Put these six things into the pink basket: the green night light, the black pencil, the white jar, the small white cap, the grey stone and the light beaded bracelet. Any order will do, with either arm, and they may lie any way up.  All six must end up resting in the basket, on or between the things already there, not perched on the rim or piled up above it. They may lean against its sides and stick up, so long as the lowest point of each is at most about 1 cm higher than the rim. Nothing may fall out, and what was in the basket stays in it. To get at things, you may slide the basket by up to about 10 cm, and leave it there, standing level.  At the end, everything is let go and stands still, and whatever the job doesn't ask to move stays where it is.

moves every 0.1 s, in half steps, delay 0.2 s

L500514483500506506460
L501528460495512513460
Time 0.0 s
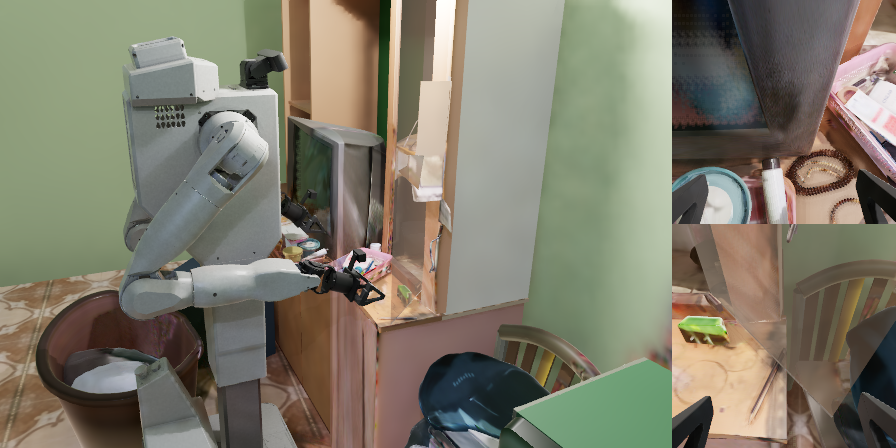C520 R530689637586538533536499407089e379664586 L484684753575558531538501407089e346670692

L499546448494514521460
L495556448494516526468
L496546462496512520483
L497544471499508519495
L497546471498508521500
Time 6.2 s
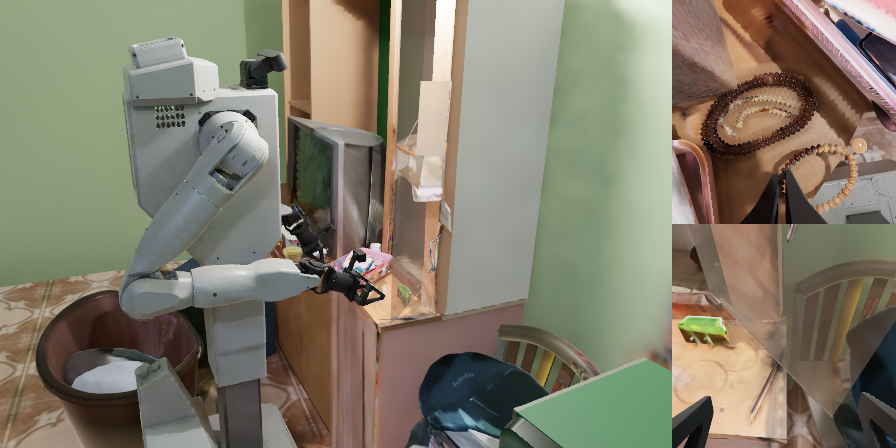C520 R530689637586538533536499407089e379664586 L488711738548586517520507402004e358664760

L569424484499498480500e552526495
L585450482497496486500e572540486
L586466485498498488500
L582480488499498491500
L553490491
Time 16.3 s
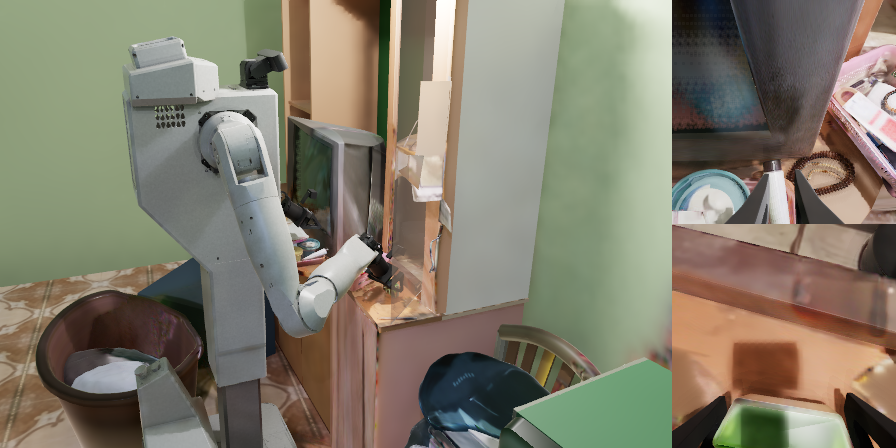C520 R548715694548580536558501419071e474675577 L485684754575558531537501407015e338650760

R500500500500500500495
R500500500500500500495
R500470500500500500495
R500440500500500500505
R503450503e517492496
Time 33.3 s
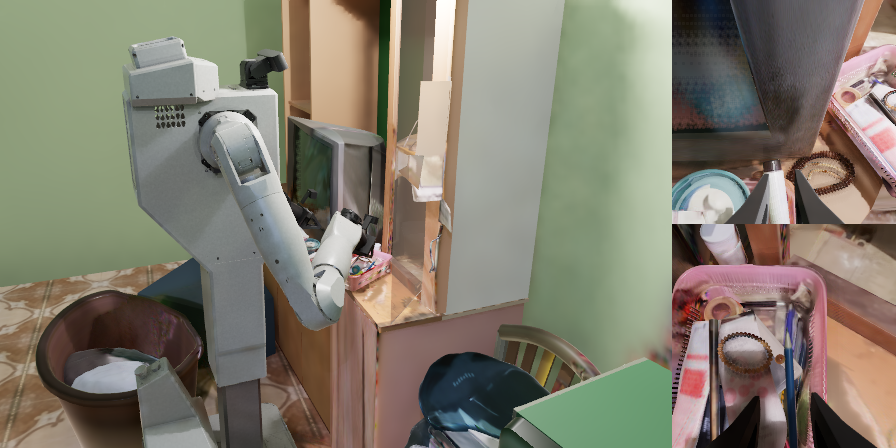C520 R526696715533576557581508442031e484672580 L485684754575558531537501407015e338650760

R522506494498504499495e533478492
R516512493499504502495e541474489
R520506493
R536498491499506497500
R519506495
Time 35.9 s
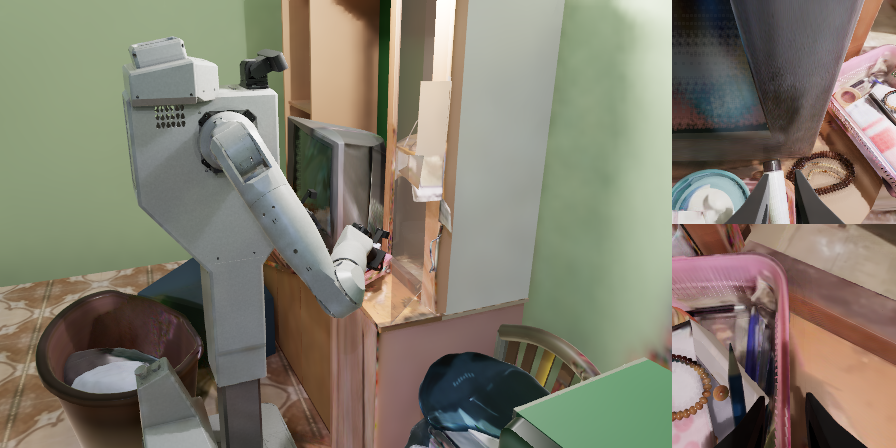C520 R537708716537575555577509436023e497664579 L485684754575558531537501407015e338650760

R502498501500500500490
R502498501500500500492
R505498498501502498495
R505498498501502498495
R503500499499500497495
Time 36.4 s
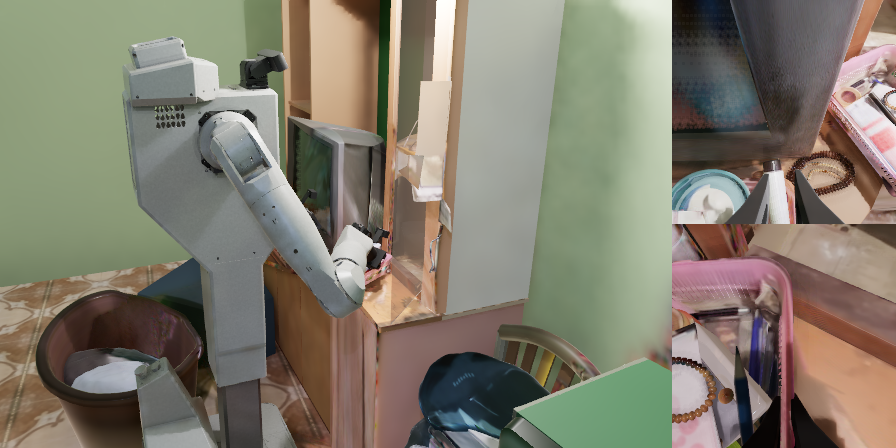C520 R536707716537574556577509437006e497664579 L485684754575558531537501407015e338650760

R503500499499500497495
R493500486499504497504
R483500474498508499500
R477502454500518500500
R477508439499524502500
R479514429499530504500
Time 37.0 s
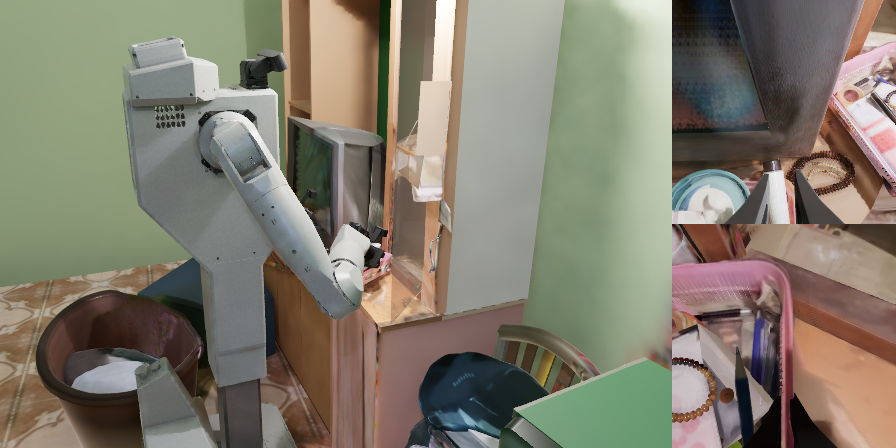C520 R536706714541573555574508433005e495665577 L485684754575558531537501407015e338650760

R481514428499532504500
R486514428497536503500e415532477
R490512427497538503500e380550493
R490512427497542501500e293584533
R483514424497546503500e246590564
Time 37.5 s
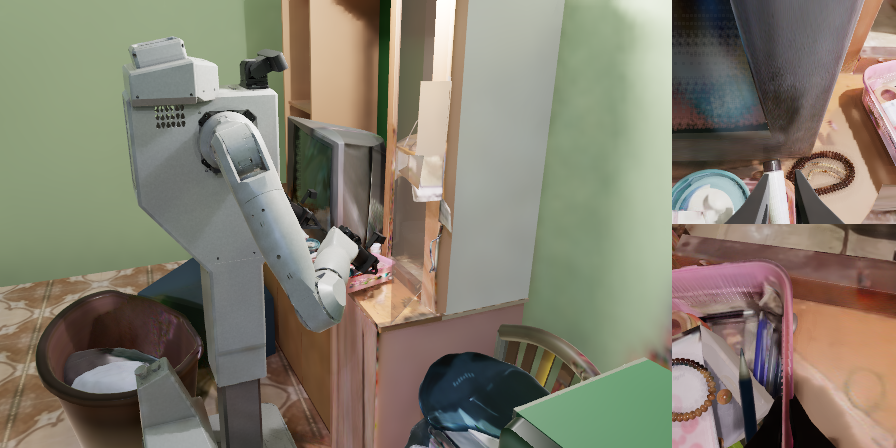C520 R534705700554573543554510416004e482669571 L485684754575558531537501407015e338650760

R481516434497540503500e261578570
R484516422499546504500e242568590
R484518416498550506500e244554600
R486518412496550505500e258540604
R484520421496544505504e291526597
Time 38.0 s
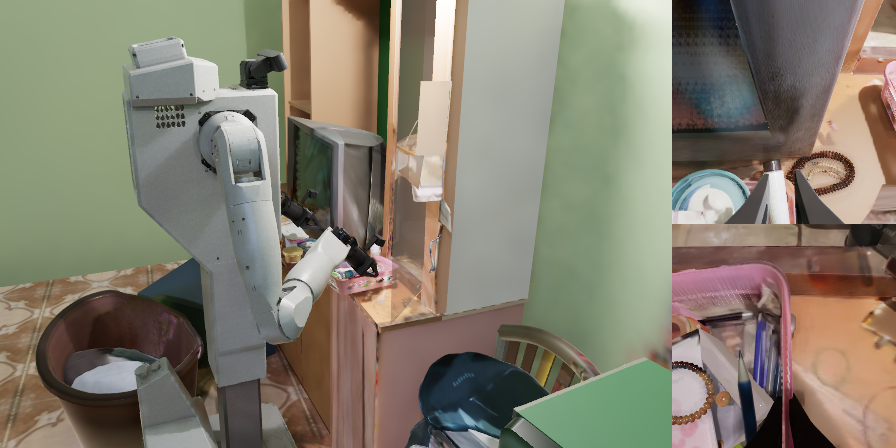C520 R534705694560572534540510409004e457679577 L485684754575558531537501407015e338650760

R481522428495540507500e317514591
R480522438497534507500e348506583
R481520451498528506500e378498574
R484516459496522505500e405494561
R485512473496516505500
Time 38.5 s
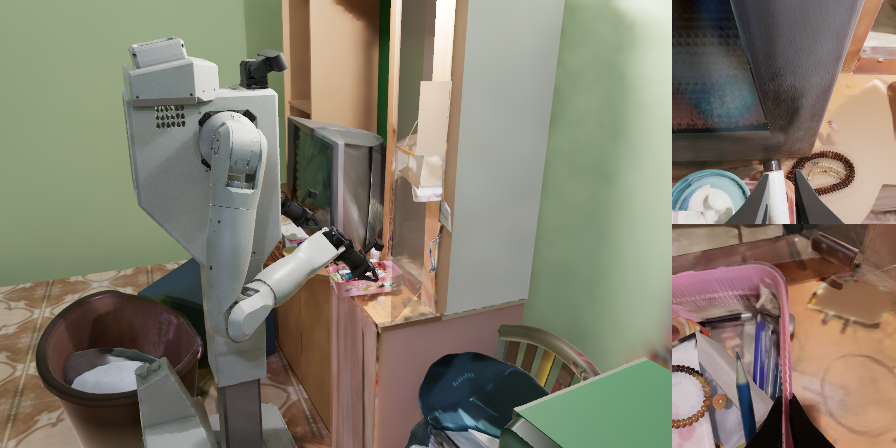C520 R533705684566572520518511402004e428684591 L485684754575558531537501407015e338650760

R491512484497508503500e477496514 Le501502498
R495510481497508503500e487498506
R497510481497508503500
R498510484497506501500
R499508487
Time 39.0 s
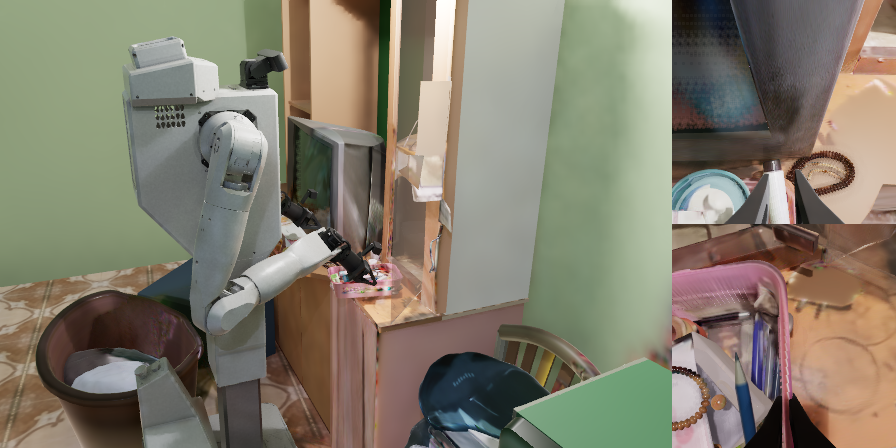C520 R531706680567573514509511401004e417683599 L485684754575558531537501407015e338650760

R500508485
R499508487
R499508487
R501508487
R500506489
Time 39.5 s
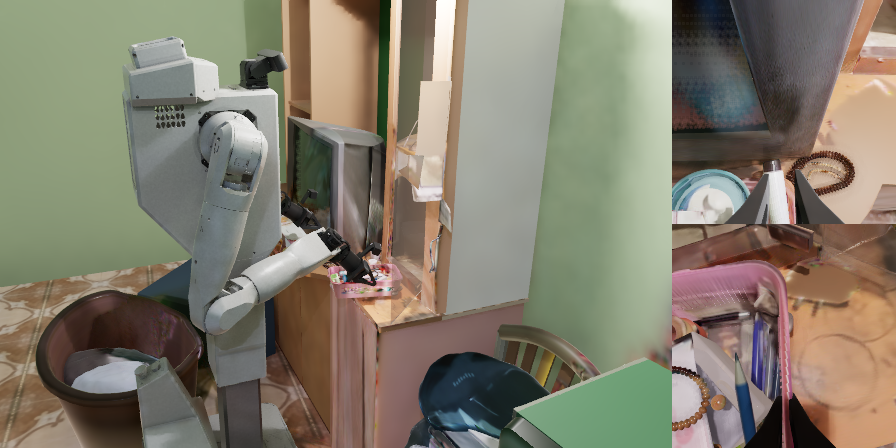C520 R531706680567573514507512401004e416683600 L485684754575558531537501407015e338650760

R499506491
R500504494
R500504494
R500504494
R500502496
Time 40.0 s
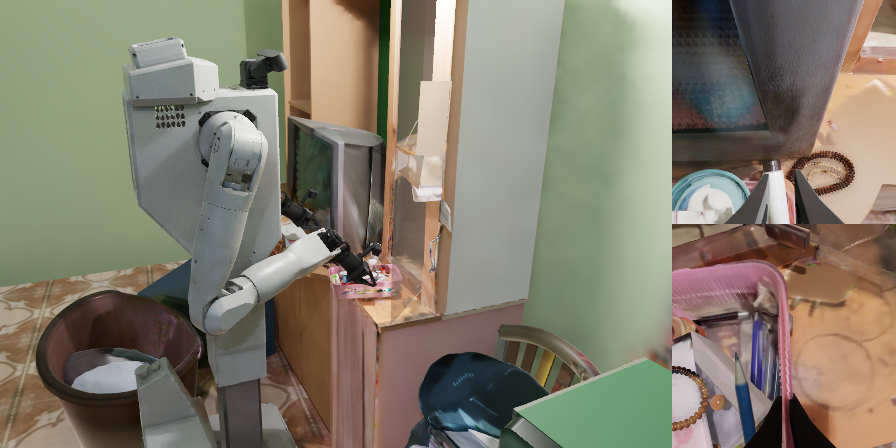C520 R531706679567573513507511401004e416683600 L485684753575558531537501407015e338650760

hold
hold
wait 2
R512500509499484502500
R525500519497468501500
R530500527502462501500e549506474
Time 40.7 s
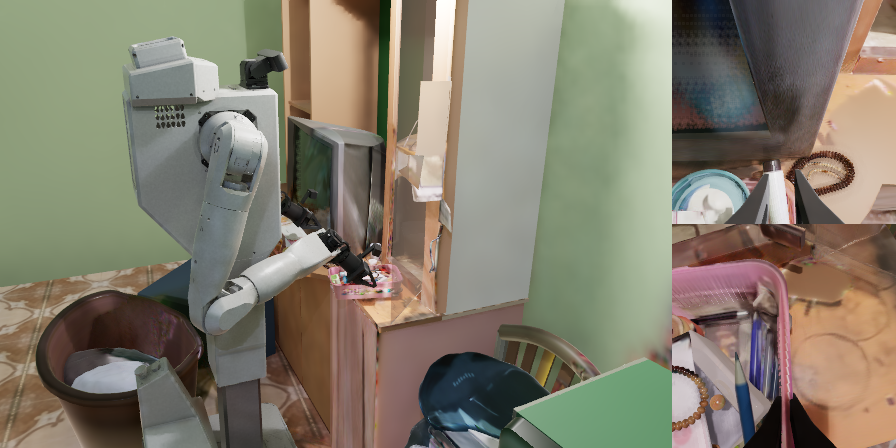C520 R531707679567573512508510401005e417683599 L485684753575558531537501407015e338650760

R523498533504466500500e540504481
R514496529504476500504
R503496529504482500500
R502496527506484502500
R502496527504484501500
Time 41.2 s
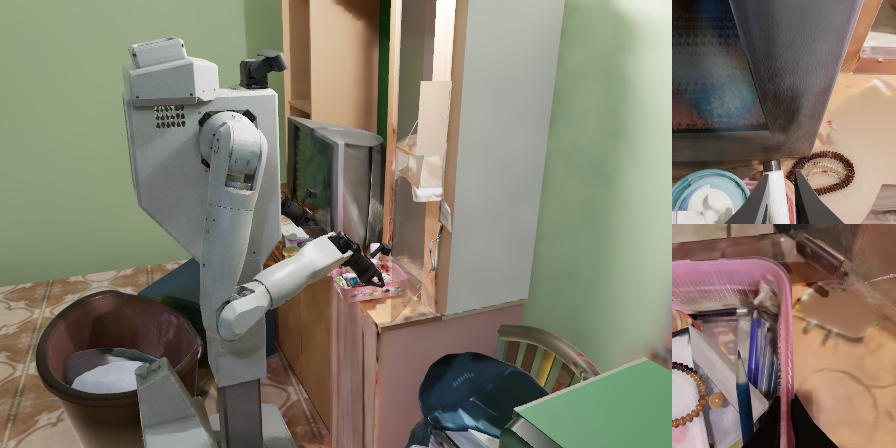C520 R538707680563574525529507405006e426684593 L485684753575558531537501407015e338650760

R504496532506480502500
R504496534506478502500
R503494531506478502500e561494462
R498494527506484502500e551494464
R496494522506490502500
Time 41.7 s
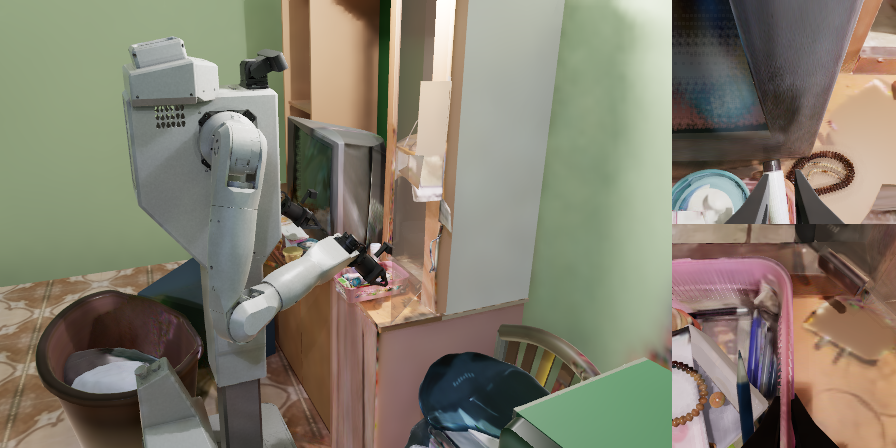C520 R540707683560574531540507409006e434684588 L485684753575558531537501407015e338650760

R492494520506494500500
R490496520506496500500
R489494522506496502500
R488494523506496502500
R489496522506496502500
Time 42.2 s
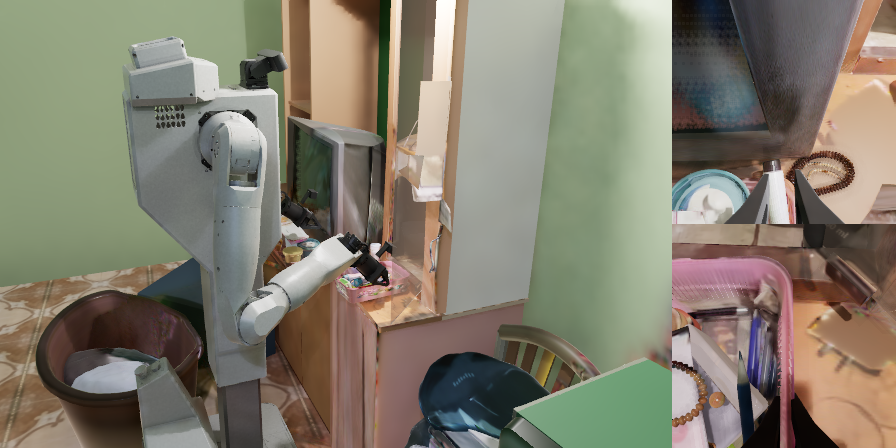C520 R541707683559574533543506410006e439683584 L485684753575558531537501407015e338650760

R491496518506496502500
R492498514506496502500
R494498510
R497498507
R499498504
hold
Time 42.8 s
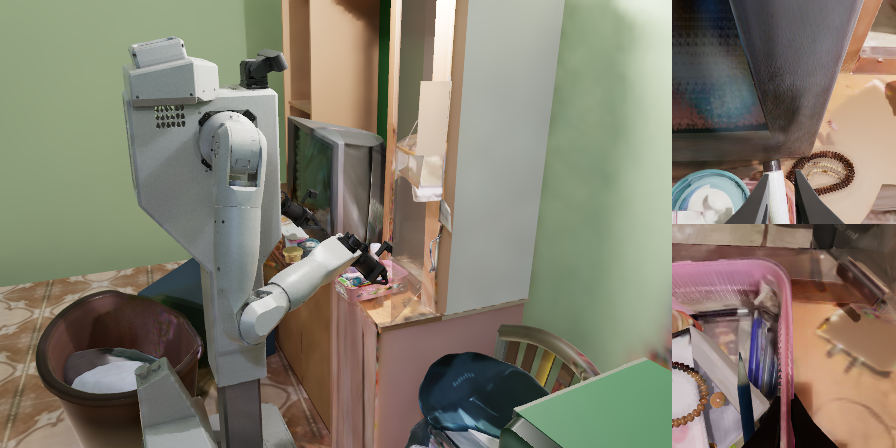C520 R541707685558574535544508411006e440683584 L485684753575558531537501407015e338650760

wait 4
R500500500500500500514
R500498500500500500514
R502498501501502498510
R507498494
R506498496
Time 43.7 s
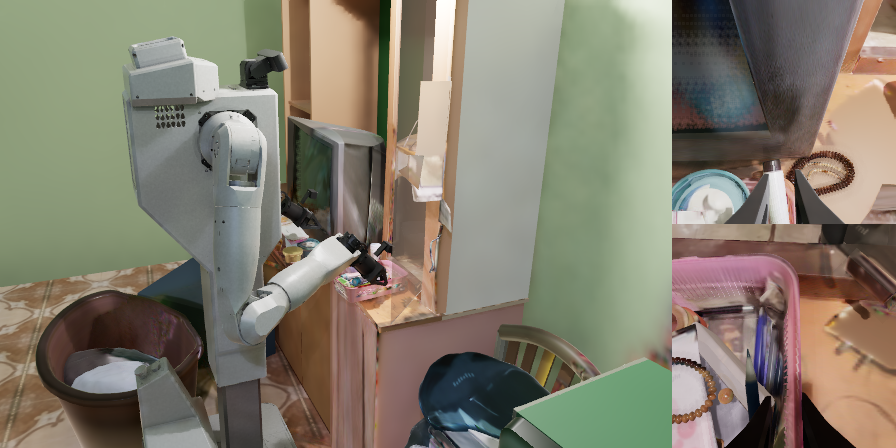C520 R539708686556574537546509411018e440683584 L485684753575558531537501407015e338650760

hold
R497480503501492498500
R491462507501484498500
R485454526502474494500
R483456547505466493500e591478444
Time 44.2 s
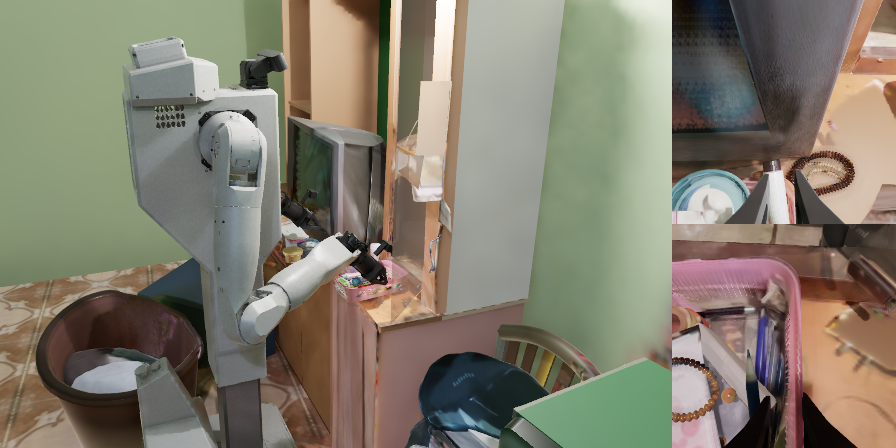C520 R539706686556574538548509412018e441683583 L485684753575558531537501407015e338650760

R480464567507462494508e615472449
R490470567503462493508e621470460
R505476562502466490505
R504486566504468491500
R501490550503478493500e579476497
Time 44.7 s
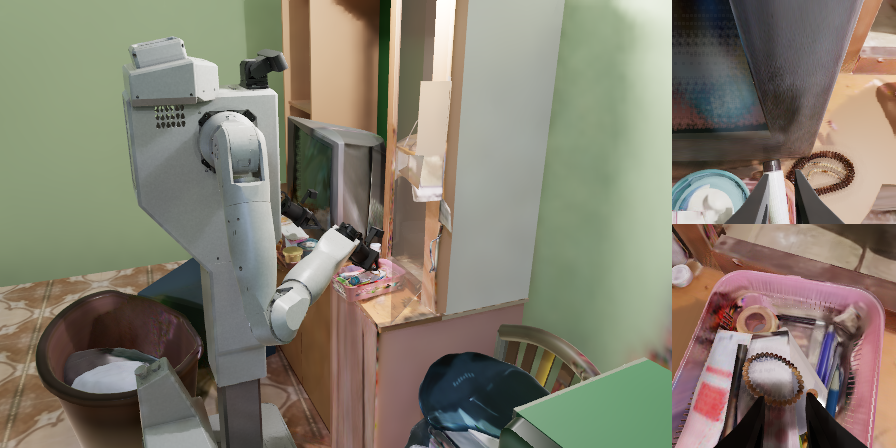C520 R532699700544571555571510431025e459678574 L485684753575558531537501407015e338650760

R497496551501480496500e578476503
R499500556502476494500
R509496553504480495500
R507494559504480495500
R496500569504478495500e568480534
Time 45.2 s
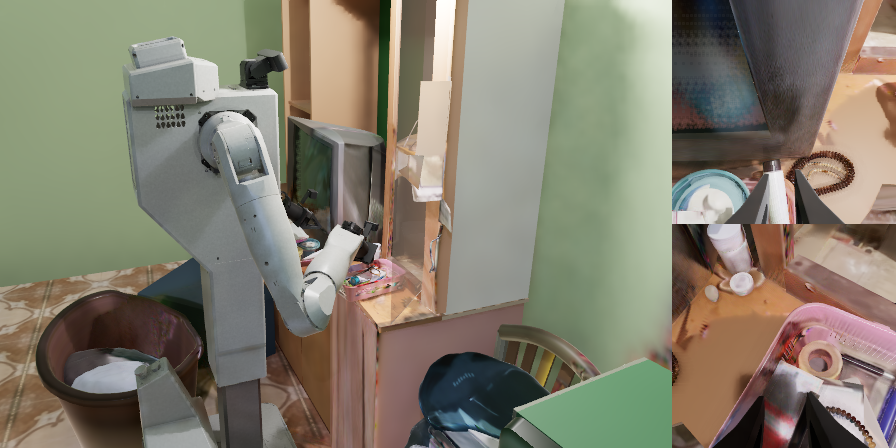C520 R529699714532568566586509449026e478673576 L485684753575558531537501407015e338650760

R489506571503476497500e569478536
R498502570506478496500
R510500571507482494500
R500504569503482497500
R489512571503480499500e542486556
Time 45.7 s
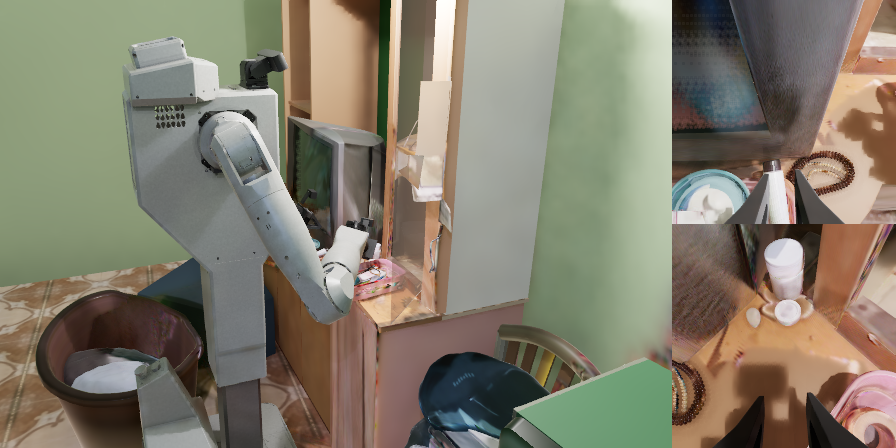C520 R526701730520565574594508467026e491670584 L485684753575558531537501407015e338650760

R495512567505484498500e537486552
R504508555503488497500
R508504544503490497500
R501508535503492499500
R500514526
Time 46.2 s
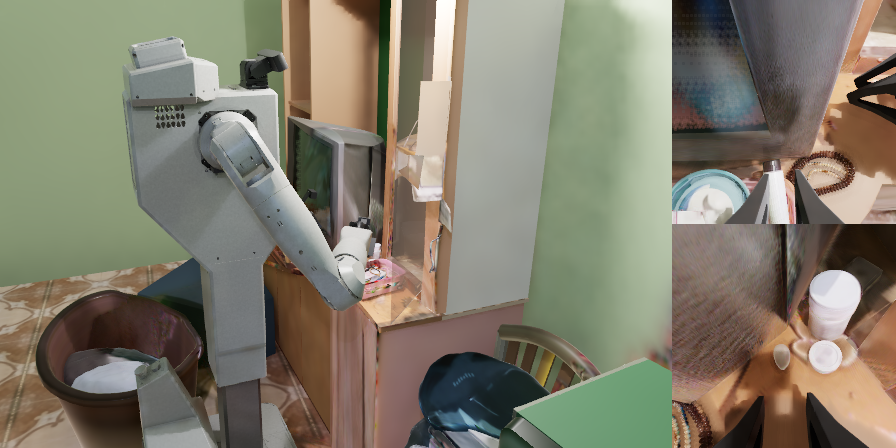C520 R524705745510563577598508481026e498668596 L485684753575558531537501407015e338650760

R501512520
R498510516500496500500
R496508516
R503508514
R505504515503498499500
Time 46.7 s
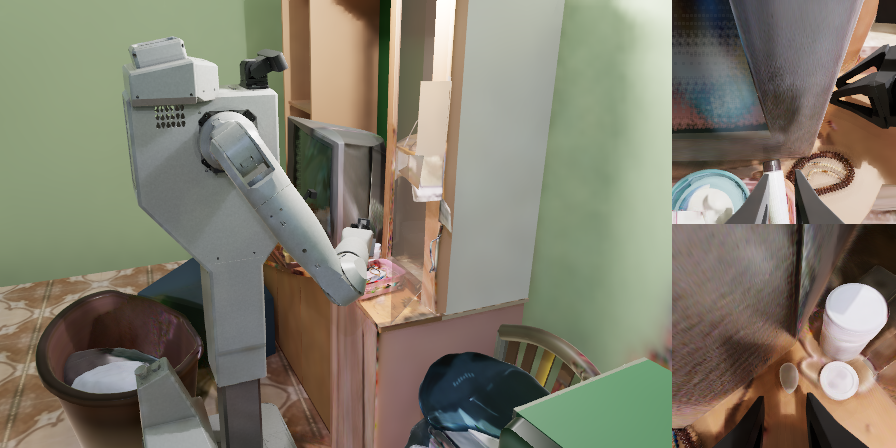C520 R523709750507562578598509485026e499668601 L485684753575558531537501407015e338650760

R500506515
R501504509
R500500504
hold
hold
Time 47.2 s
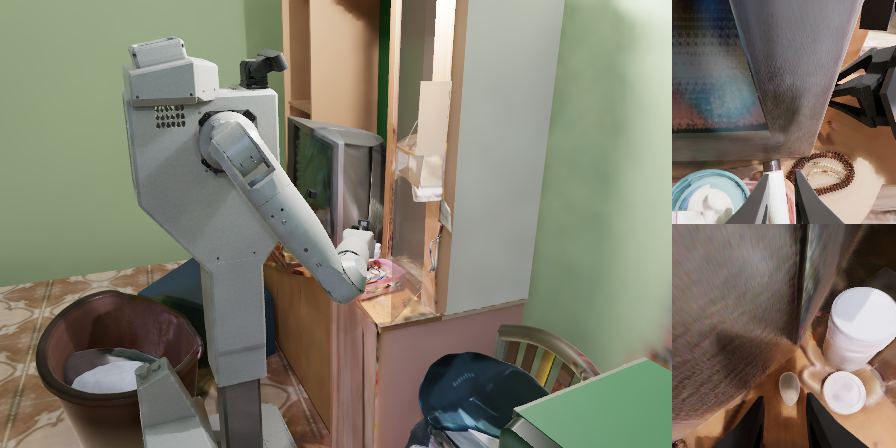C520 R523710752506562578599508485026e500668604 L485684753575558531537501407015e338650760

hold
R504512512
R507526520
R506532524
R502526522
R501520518
R500518511
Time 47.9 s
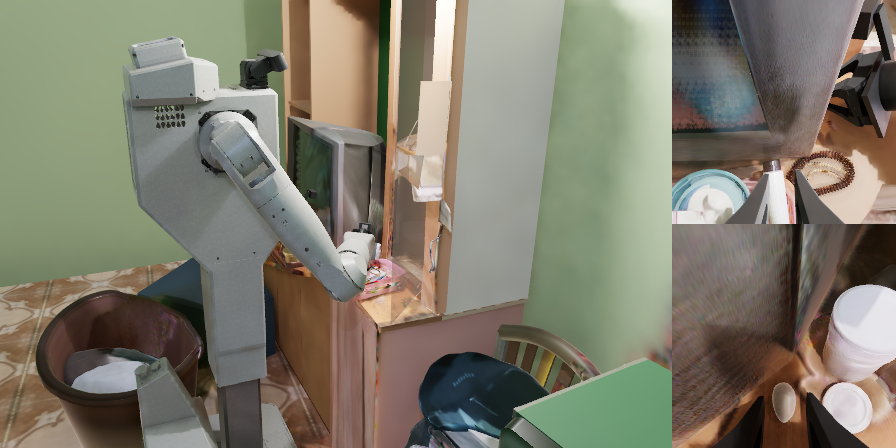C520 R525715756506562578599508486026e500668607 L485684753575558531537501407015e338650760

R500514506
R500512504
R501508503
R499504502
R498504499500500500495
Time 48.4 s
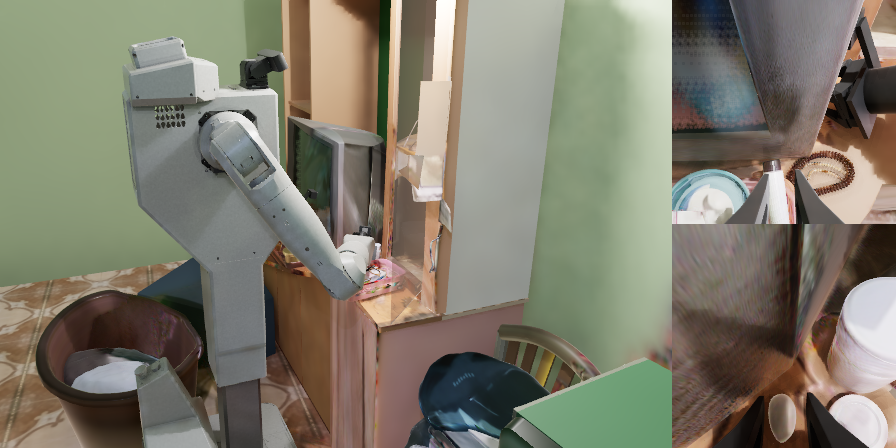C520 R525718758506561579599508486026e499668610 L485684753575558531537501407015e338650760

R498504499498500499495
R498504499498500499490
R500504500500500500490
R501504498500500500491
R503504497498500499493
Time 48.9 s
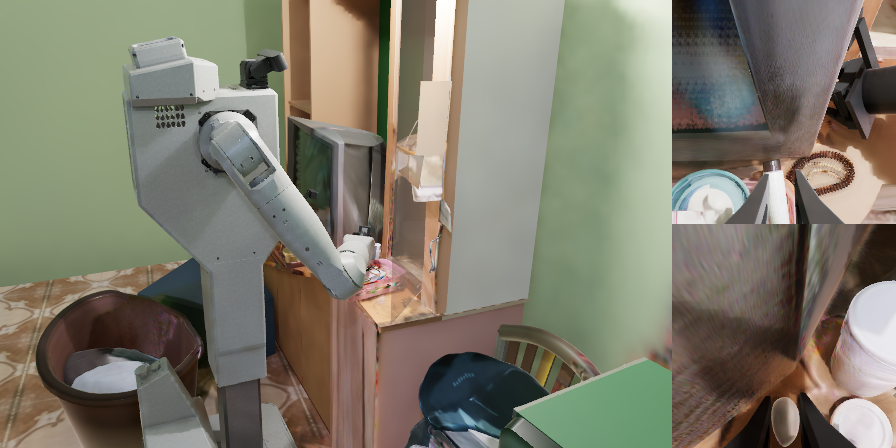C520 R524718758506561579599509486016e499668610 L485684753575558531537501407015e338650760

R501502498498500499495
R501502498498500499495
R498480478500500500505
R495456459
R498462467
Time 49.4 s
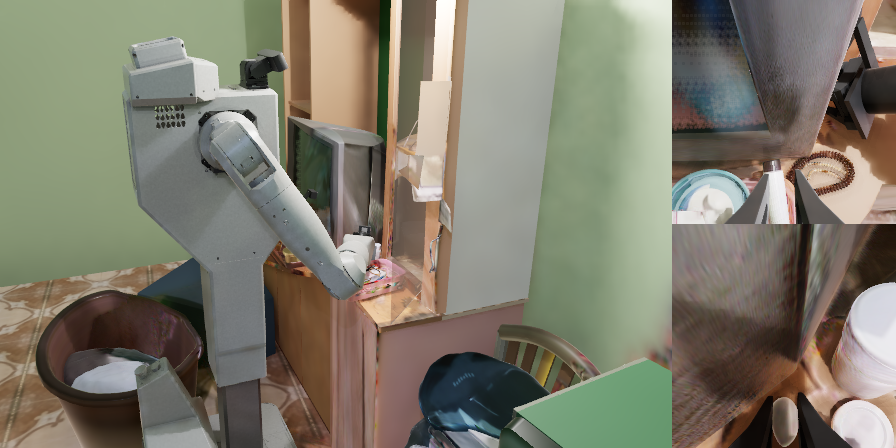C520 R524718758506562579599508486015e499668610 L485684753575558531537501407015e338650760

R507486483
R503500497
R492496503e490506503
R495496502e491506501
R496498500
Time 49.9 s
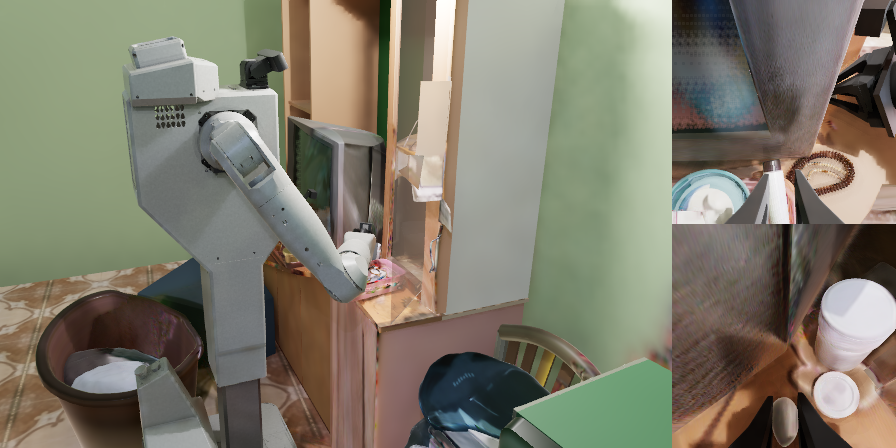C520 R525713753507562578599507486015e500667604 L485684753575558531537501407015e338650760

hold
hold
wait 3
R497476490492512499500
R494452478485522500500
R483446463488526502500
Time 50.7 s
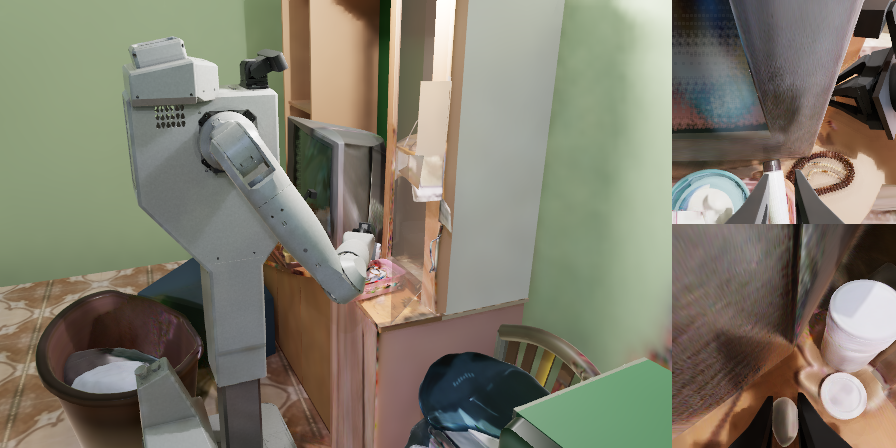C520 R525713752508563577598507484015e498669604 L485684753575558531537501407015e338650760

R478462448493526501500
R476484447493520501500
R477496439494518504500e477508454
R489492431495522502500e483502446
R501482427496522499500
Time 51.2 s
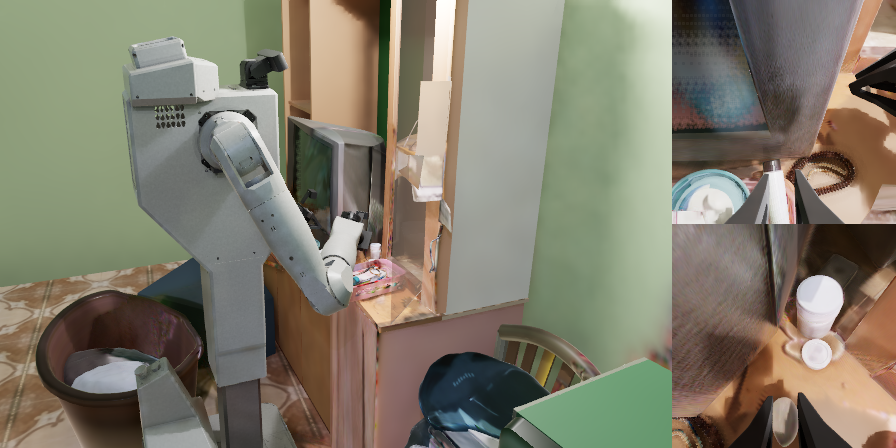C520 R522702743523569569593506463015e489674599 L485684753575558531537501407015e338650760

R506482427497522497500
R487496424496518500500
R480502427495516502500e483494441
R487504424495518502500e490488438
R502496421498520499500
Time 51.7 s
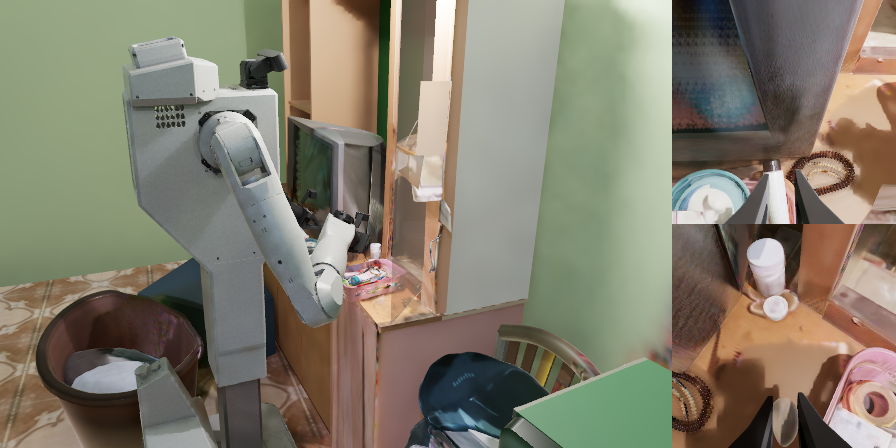C520 R521698726535571561584504447015e482675587 L485684753575558531537501407015e338650760

R509492424499520497500
R490510427497516501500
R485518436497514503500
R493516441496512500500
R498510452498510499500
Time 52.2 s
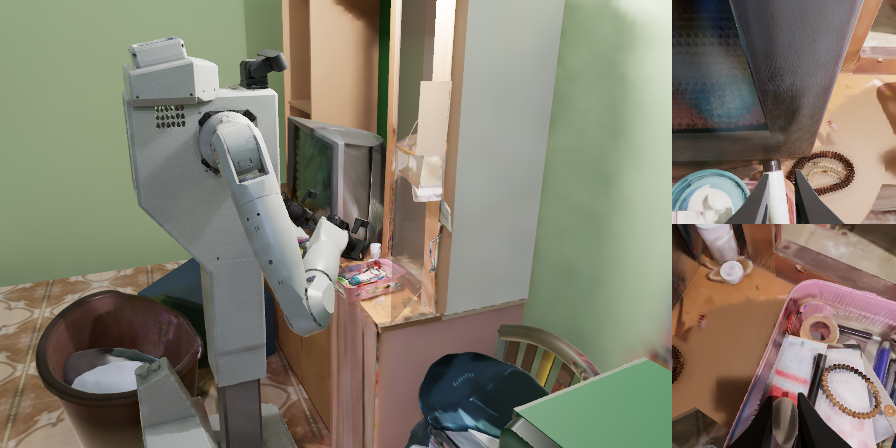C520 R521697708544572554575503434015e477673574 L485684753575558531537501407015e338650760

R499506471498506499500
R501512481498506499500
R501518486
R500520485
R499520487499502502500
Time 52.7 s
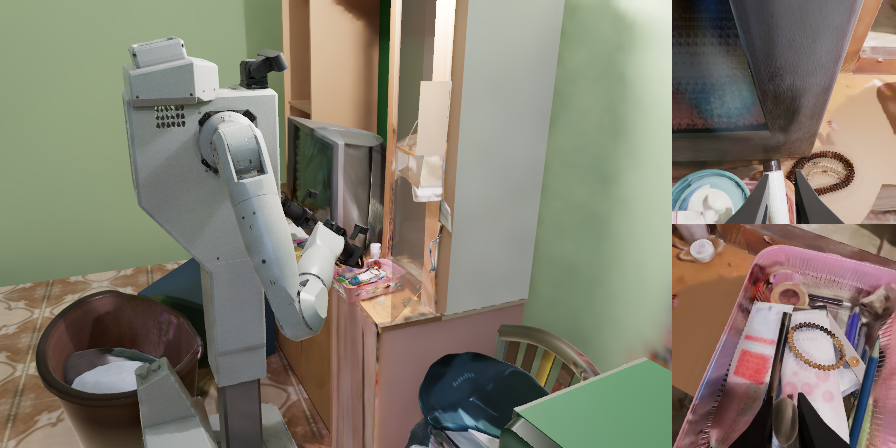C520 R521699700548572550571502430015e473672567 L485684753575558531537501407015e338650760

R501518486
R498516488500504500500
R498516488e483504495
R500516489
R499512493
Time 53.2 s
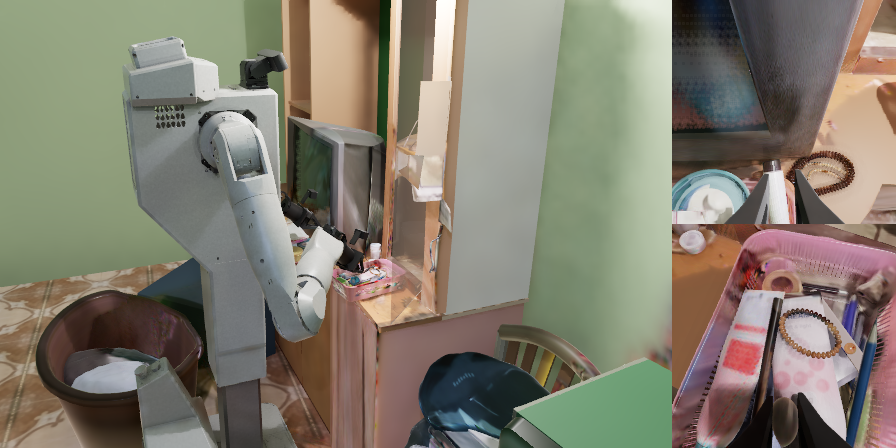C520 R521702697549572549570502428015e471671565 L485684753575558531537501407015e338650760

R500506496
hold
hold
R500502500497500501514
R500502500497500501512
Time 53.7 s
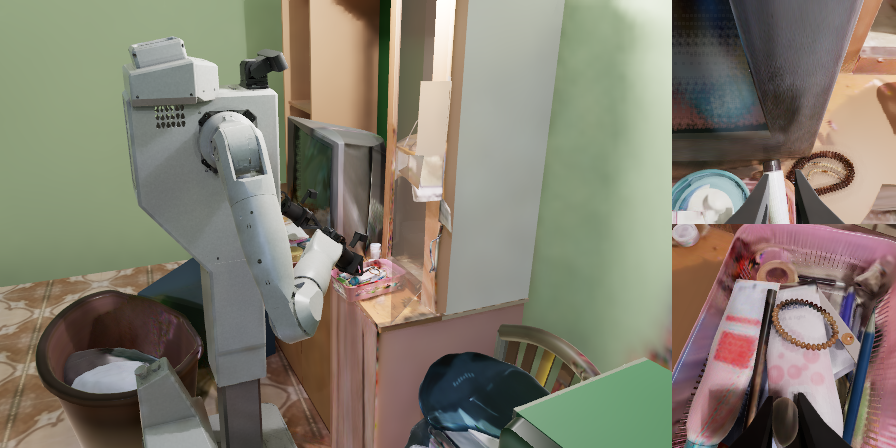C520 R520704696549572549569502428015e469672564 L485684753575558531537501407015e338650760

R500502500500502500508
R501502496
hold
hold
R499480502
